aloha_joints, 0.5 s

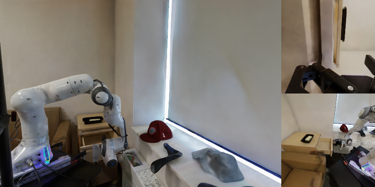R joints -43 72 11 -110 88 99 -92, 507 10 -43, 61 79 1, 1 -2 100, 90. Camera -369 -801 521, 88 45 -12, 46 -89 2
[-0.752, 1.256, 0.184, -1.924, 1.538, 1.728, -1.607, 1.00]

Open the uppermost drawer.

[-0.747, 1.308, 0.155, -1.863, 1.504, 1.717, -1.618, 1.00]
